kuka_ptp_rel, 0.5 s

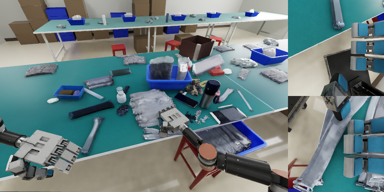R joints 134 -85 7 67 -53 -37 -75, 554 -105 14, -5 4 -100, -99 10 5, 0, tips -98 -74 129, -84 -88 118, -50 -87 90, -26 -103 87. L joints -139 -27 -24 96 20 71 105, 310 350 81, 4 -3 -100, 31 -95 4, 18, tips -99 70 133, -89 98 124, -63 114 123, -35 125 114. Torso joints 490. Base. Head 0 41. Camera 126 1 655, 75 0 -66, 0 -100 1

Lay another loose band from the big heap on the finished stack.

R: PTP_REL {A1 1.89, A2 -0.77, A3 0.60, A4 5.18, A5 8.48, A6 -3.14, A7 -9.27}
L: GRIP(18.8)
